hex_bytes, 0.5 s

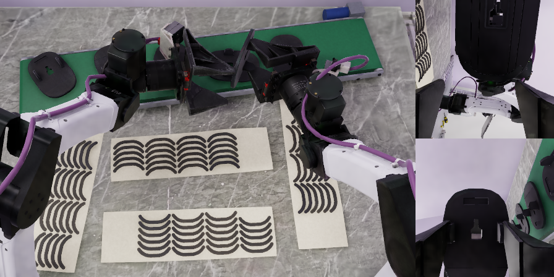R 111 681 469, -35 14 93, -3 99 -16, 64. L 45 682 403, 97 13 19, 10 -98 18, 86. Camera 863, 2 92 39, 100 -2 0

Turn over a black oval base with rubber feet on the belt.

8008008008008008006E68757EC8948067BD810000
